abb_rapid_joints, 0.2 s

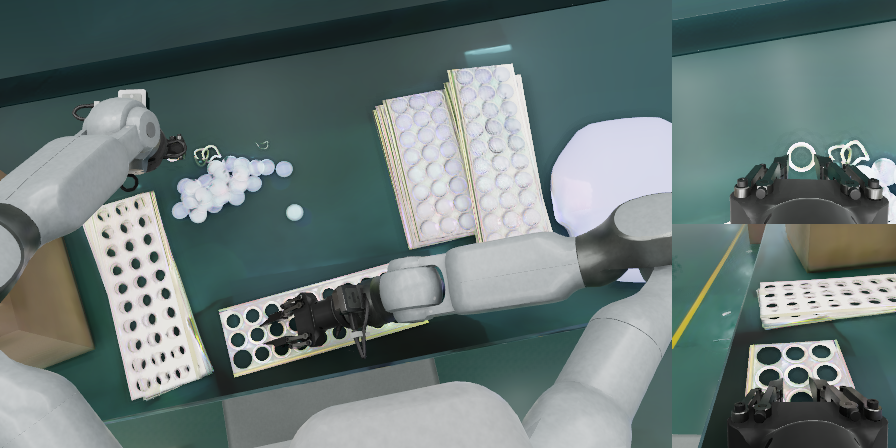R joints 9 42 -87 117 50 -9 -7, 264 94 11, -2 79 -61, 100 3 1, 31. L joints 133 65 -64 -74 -146 33 -19, 622 208 39, 29 -5 -95, -15 -99 0, 30. Camera 116 -1 1208, 26 -5 -96, -19 -98 0
T_ROB_R: MoveAbsJ [8.6,41.8,-87.0,117.2,50.5,-9.1,-7.3], vmax, fine, tool0;
T_ROB_R: g_MoveTo 31.5;
T_ROB_L: MoveAbsJ [133.2,64.9,-63.9,-74.2,-146.0,32.7,-19.0], vmax, fine, tool0;
T_ROB_L: g_MoveTo 30.5;

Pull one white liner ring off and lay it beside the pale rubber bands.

T_ROB_R: MoveAbsJ [8.7,41.8,-87.1,117.1,50.7,-9.6,-7.4], vmax, fine, tool0;
T_ROB_R: g_MoveTo 31.3;
T_ROB_L: MoveAbsJ [133.8,66.3,-62.0,-72.8,-146.4,31.6,-17.6], vmax, fine, tool0;
T_ROB_L: g_MoveTo 19.9;
